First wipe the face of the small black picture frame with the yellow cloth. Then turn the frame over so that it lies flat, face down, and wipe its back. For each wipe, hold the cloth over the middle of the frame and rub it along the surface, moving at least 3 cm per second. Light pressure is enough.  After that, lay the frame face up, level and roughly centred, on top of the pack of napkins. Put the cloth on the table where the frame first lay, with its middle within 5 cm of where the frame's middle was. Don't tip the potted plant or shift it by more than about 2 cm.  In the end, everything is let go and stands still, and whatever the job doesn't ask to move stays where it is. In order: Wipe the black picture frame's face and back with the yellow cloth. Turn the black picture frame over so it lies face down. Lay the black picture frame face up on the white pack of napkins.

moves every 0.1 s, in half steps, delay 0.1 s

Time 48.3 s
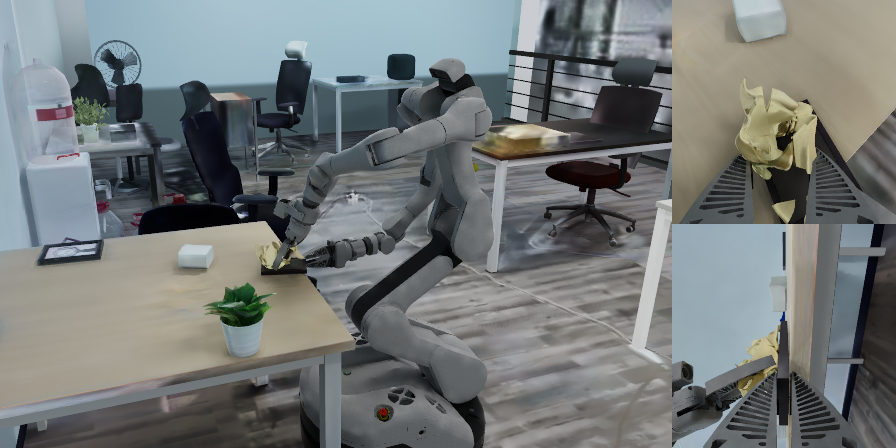C519 R471705729415501447501600500015e600646796 L449701715459590513533501595080e530576646 E500533

L509494512
L513496507
L513496505
L513498500
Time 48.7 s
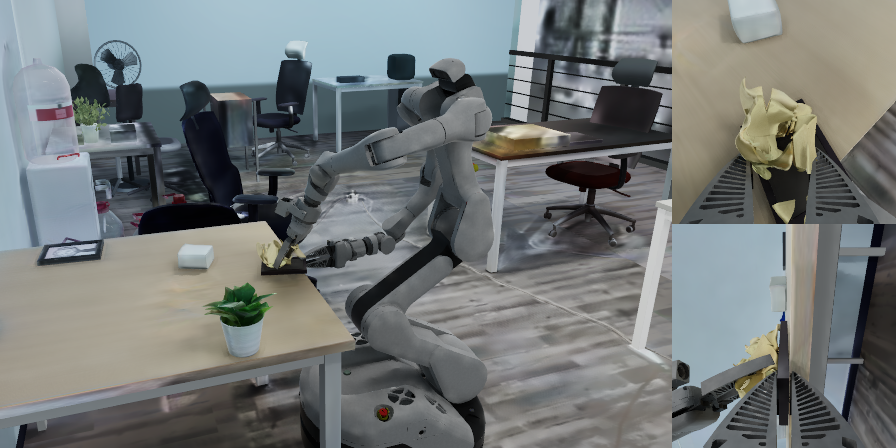C519 R471705729415501447501600500015e600646796 L451700716459590513533501594080e530576646 E500533

L513498500
L511502500
L506506500
L504504501
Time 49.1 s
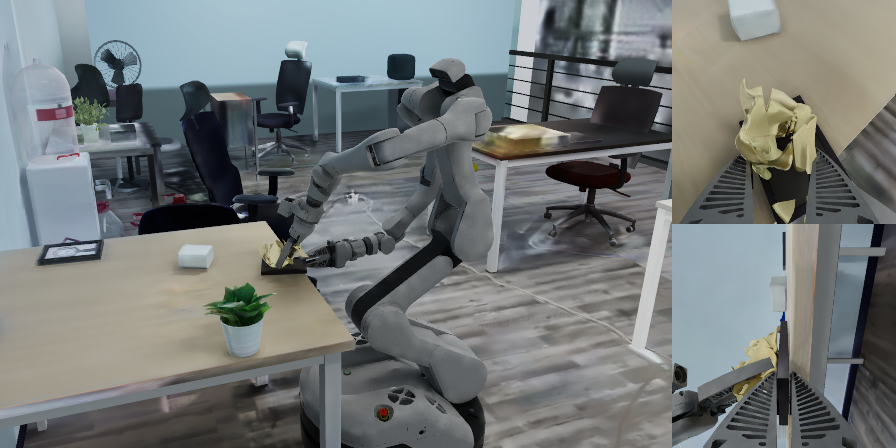C519 R471705729415501447501600500015e600646796 L453700716459590513533501594080e530576645 E500533

hold
hold
hold
L500500500
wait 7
L503480492
L505460487
L508458460
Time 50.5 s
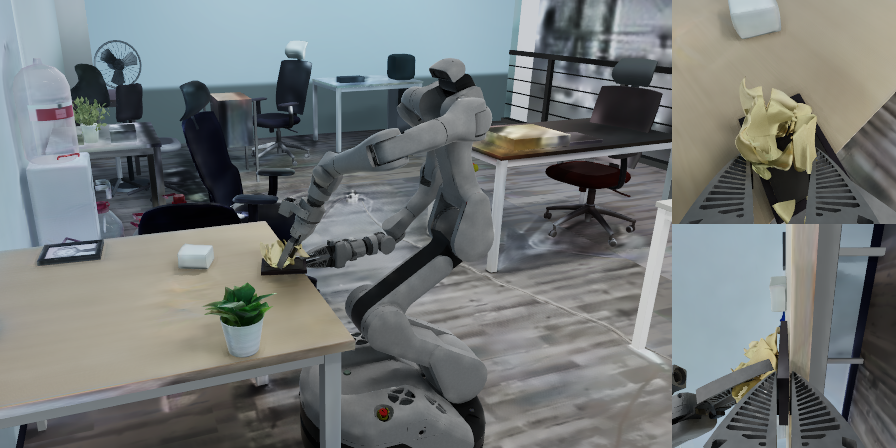C519 R471705729415501447501600500015e600646796 L454699716460591514533500595080e531575644 E500533

L509468438
L509478439
L509490438
L513500433
